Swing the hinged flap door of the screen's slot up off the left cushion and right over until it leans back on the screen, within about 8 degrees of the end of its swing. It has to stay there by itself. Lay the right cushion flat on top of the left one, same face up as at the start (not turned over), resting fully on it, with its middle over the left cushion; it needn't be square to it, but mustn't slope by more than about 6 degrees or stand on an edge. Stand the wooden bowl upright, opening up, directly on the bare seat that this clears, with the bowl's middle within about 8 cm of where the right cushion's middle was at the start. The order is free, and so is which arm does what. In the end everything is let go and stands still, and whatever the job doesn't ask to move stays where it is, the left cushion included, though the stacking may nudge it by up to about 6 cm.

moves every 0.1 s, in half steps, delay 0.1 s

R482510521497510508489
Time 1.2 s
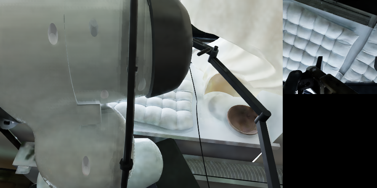C550 R472617400508599488402506480088e486530292

R462520542497520516489
R456524555496524518490
R450528572495530520488
R447530581495534521488
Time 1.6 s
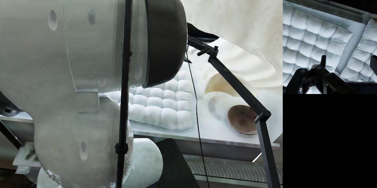C550 R467621404499599486401498488077e485530297

R450524576495530520488
R449526580495532521483
R446526583494534523489
R450522578495532520490
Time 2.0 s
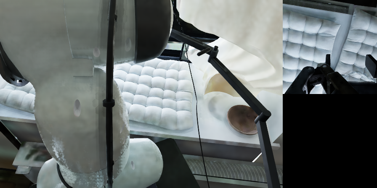C550 R459625413486598484401486503053e483531307

R449524580495532521488
R446524583495534521489
R452520577495530520491
R451522580493532519488
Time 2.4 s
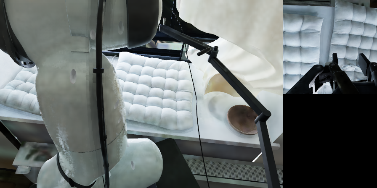C550 R451630422473595484405476518041e480534317

R448524584493534521488
R452522579495532520489
R451526580495532521489
R450528584494534523490
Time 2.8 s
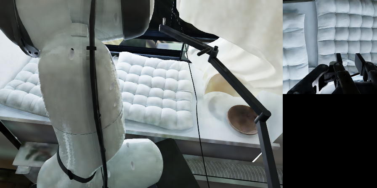C550 R444634431461591486411467532027e478537326

R457522574495530521492
R460528579493534521493
R459532583491538525493
R466524569495530520493
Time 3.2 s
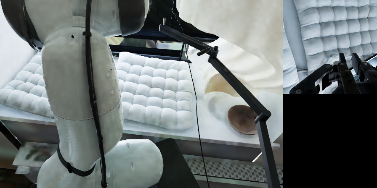C550 R437639440449585490422459547011e477542334

R471532571495532521494
R471536577493536525494
R474542582492542529491
R479550586491544531500
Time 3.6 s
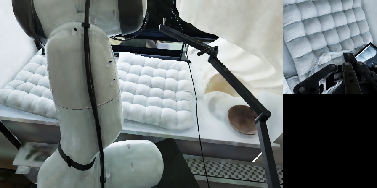C550 R433645449437578497436451560005e477546340

R488556585490546530495
R493558582489546532500
R500558580489546532500
R506558580491544533500
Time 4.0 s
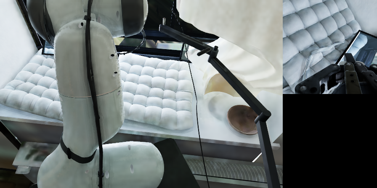C550 R432654459426567508460447574000e478553348

R509558579491544533500
R511560578493544532500
R510564580496540530500
R508568581497538528500
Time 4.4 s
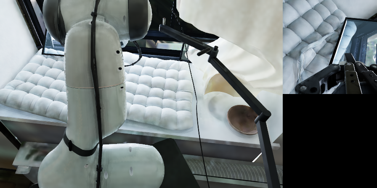C550 R434664468420555522486447584000e480560355

R505554572498530523500
R499556570499522516500
R496552566500518513500
R494548566501516511500
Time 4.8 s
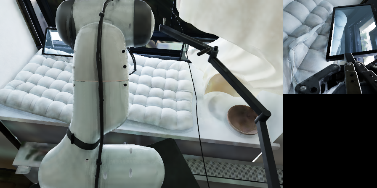C550 R434674475418548531502449586000e482569361

R494534555502512507500
R496530549502508505500
R495522545502508505500
R496520543502508505500
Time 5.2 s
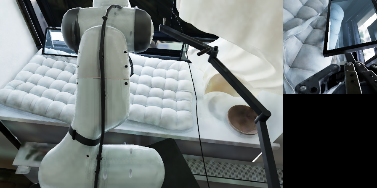C550 R433680480418547533506449586000e482576365

R497518539503506503500
R498516535503506503500
R499514534503506503500
R500512532503506503500
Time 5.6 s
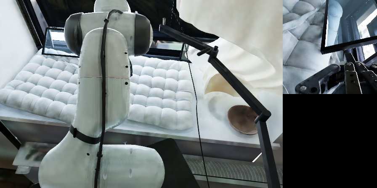C550 R433684482418546534508449586000e481580367

R500512532501506503500
R498510529501506503500
R500504525501506503500
R500500523501506503500
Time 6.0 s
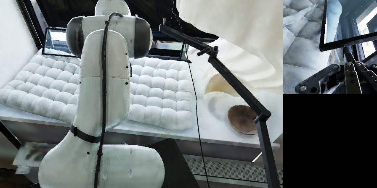C550 R432686484418545535508449586000e481582368

R502496520501506503500
R500494517
R500494517
R501494515
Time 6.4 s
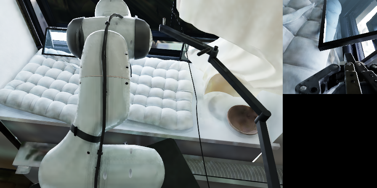C550 R432686485418545536509449585000e481583368

R502496513
R501498509
R501500504
hold
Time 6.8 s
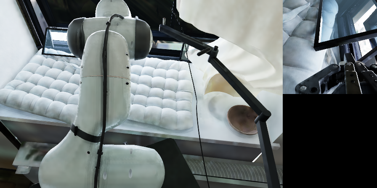C550 R432685486418544537511448585000e482584368

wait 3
R486506504
R475512506
R463518510
R458524511
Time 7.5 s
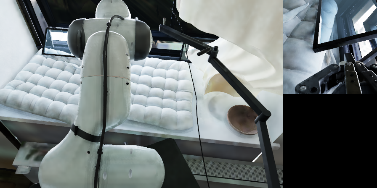C550 R430686487418544538511448585000e481585369

R455526514
R455526514
R465510496500502500500
R477494480499506502500
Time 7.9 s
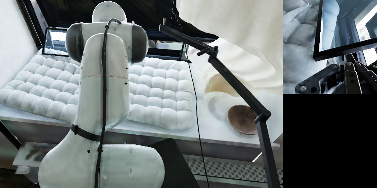C550 R424689488418544538512449585000e479588370

R488476460499510502500
R493464440499512502500
R495444422499516502500
R497426412499518504500
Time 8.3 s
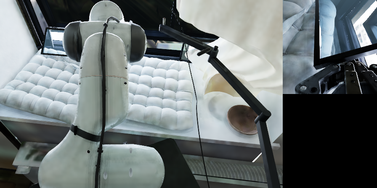C550 R422688487420541544521451584000e478584368

R497410410501518504500
R493402409501516504500
R492396419501516504500
R491394429499516504500
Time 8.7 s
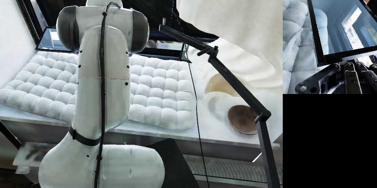C550 R422676481425538554535453581000e479571362

R490394444499514502500
R500396458502514501500
R506398477503508499500
R506404487
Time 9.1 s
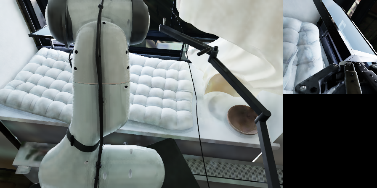C550 R421661479429535561543454578000e479561356

R508410503
R508416513
R509424529
R508428543
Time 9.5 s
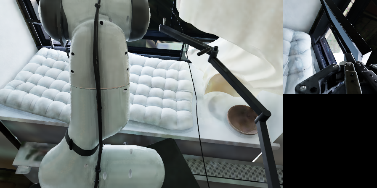C550 R422649483429535562544454577000e479557352

R508440556
R507454560
R506472551
R505490548
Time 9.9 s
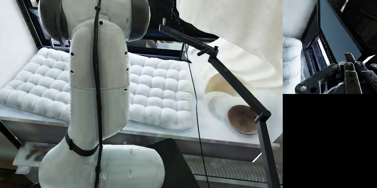C550 R423639491429534561544454577000e479558353

R502500543498498495500
R501502540498498495500
R501502534499498496500
R498504529500498494500
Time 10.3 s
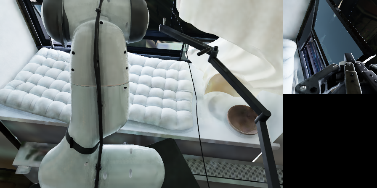C550 R424637496429534561545454577000e478561355

R500504525500496494500
R498504523500496494500
R498504523499496496500
R498504523
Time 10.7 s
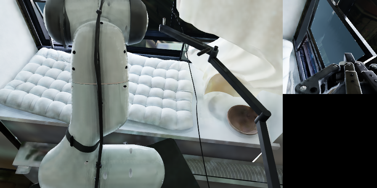C550 R425637500429534562544454577000e478563357

R498506518498496495500
R496506511499496496500
R494506506499496496500
R495506502500496494500
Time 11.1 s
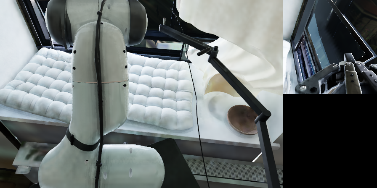C550 R425637502429534562545454577000e478565359

R496504501500496494500
R496504499500496494500
R496504499
R497502497
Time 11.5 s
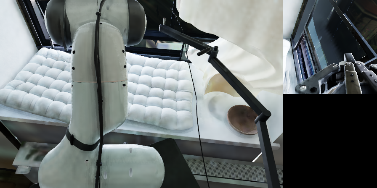C550 R424637503429536561543453577000e477565359

hold
hold
hold
hold
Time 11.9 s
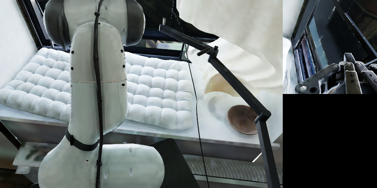C550 R424638502429536561542453577000e477565358

hold
R498500468499492491500
R500500439500486483500
R499500417499482478500
R508498397500478470500
R517498385502472465500
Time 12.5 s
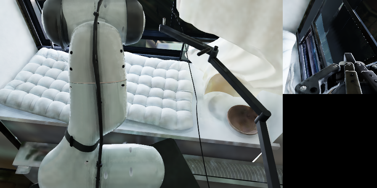C550 R424639497429543556532449580000e476562356

R528502393501470460500
R537508405502468458500
R546516423502468458500
R549522439502466458500
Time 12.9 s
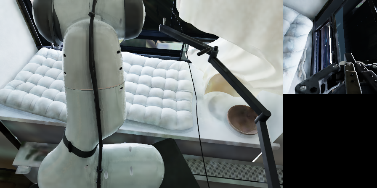C550 R429641487432558546507443582000e476556352

R552524453502468458500
R553526463500468458500
R553524470501468460500
R550522477501468460500
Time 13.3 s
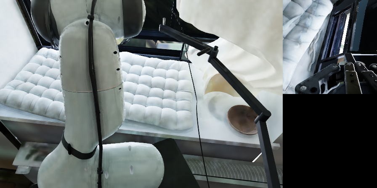C550 R438647483441572536481444581000e476555350

R548520483503468461500
R549522487503466461500
R548524491501466460500
R548528495501466460500
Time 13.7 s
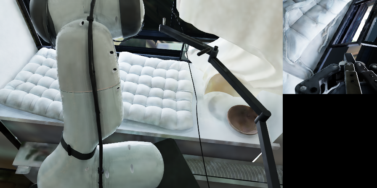C550 R447650481453584528457451575000e475555351

R549530500503464461500
R549532500503464461500
R549534500503462461500
R549534500504462459500
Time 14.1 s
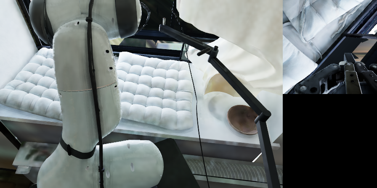C550 R455655480469592523437462567000e474557352

R549532500504460459500
R549532500502460458500
R549530500502460458500
R551530501501460460500
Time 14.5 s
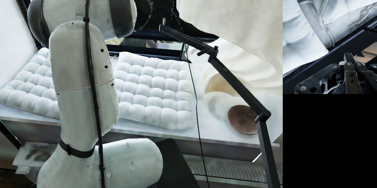C550 R464659480487597520420478556000e471559353

R552532501501460460500
R552532501504460459500
R554534504504460459500
R553538506504460459500
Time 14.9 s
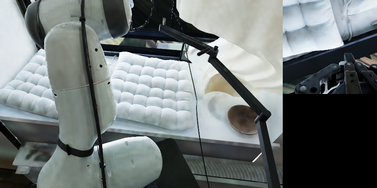C550 R473663480506598520409497541000e468561354

R557546505504460459500
R562552505504460459500
R564562510502462463500
R565570514501464466500
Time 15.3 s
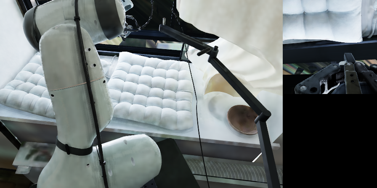C550 R482670482523594523405517527000e465565356

R552560514500472475500
R547562518500476483500
R539558522500480487500
R535552527499482491500
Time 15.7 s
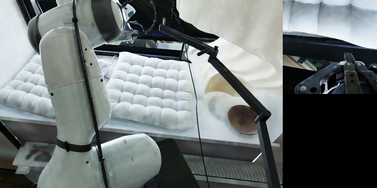C550 R490679484532591526406528518000e464570360

R526538524500486494500
R523534525499488496500
R522530522499488496500
R520530522499488497500
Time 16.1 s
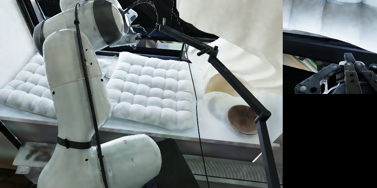C550 R494684486534590527406531516000e464575362

R518528521501488498500
R517526519501490498500
R515524518501490498500
R514522515498490499500
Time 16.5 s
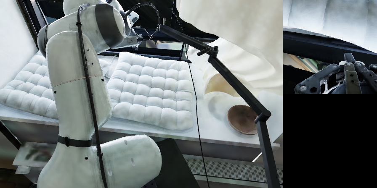C550 R496687488535590527407532515000e465578364

R514522515498490499500
R512520515500490500500
R509516511500490500500
R506512508500490500500
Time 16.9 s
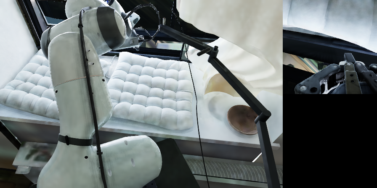C550 R497689489536589528407533514000e465580365

R504510508499490502500
R504508506499492502500
R504506506499492502500
R502508505499494502500
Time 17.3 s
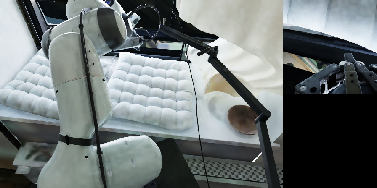C550 R498689490536589528407534513000e466581365

R499506502
R496504501
R494502500
R494500500
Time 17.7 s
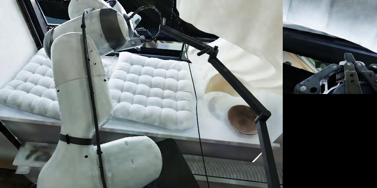C550 R498690490535589529406533511000e467581366

hold
hold
hold
hold
R487504506500500506500
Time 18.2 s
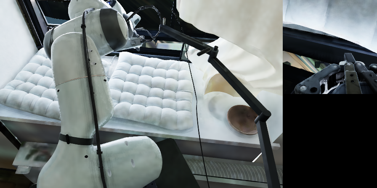C550 R498690490535589529406533511000e467582366

R475508517502500511500
R478524520501500511500
R488540517500500506500
R498548512
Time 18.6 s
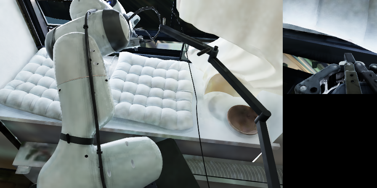C550 R494692492530591530405528511000e468583367

R501552511
R501536511
R499520510
R498508495
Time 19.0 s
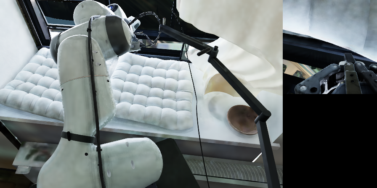C550 R495698493530591529405528511000e468587368

R495504479
R494502468
R492502455
R495500460
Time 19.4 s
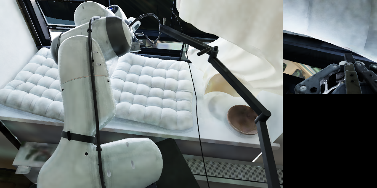C550 R495699493530590531404528510000e468588368

R495500466
R496504475
R498508482
R490510469
